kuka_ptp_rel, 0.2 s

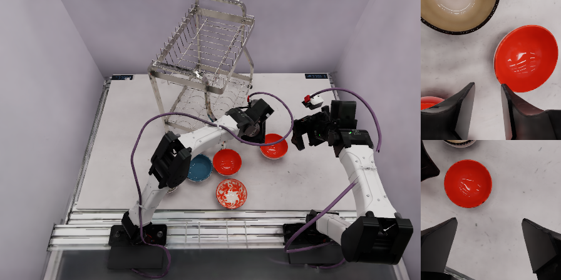R joints -4 64 57 -40 -21 -22, 298 -281 200, 66 30 -69, 44 -90 3, 85. L joints -53 130 116 -44 -10 -42, 336 -128 103, 44 -30 -85, -20 -95 24, 36. Camera -177 25 969, 51 2 -86, 0 -100 -3

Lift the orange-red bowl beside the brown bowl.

L: PTP_REL {A1 0.08, A2 1.78, A3 2.50, A4 -0.78, A5 0.08, A6 -0.35}
L: GRIP(35.6)
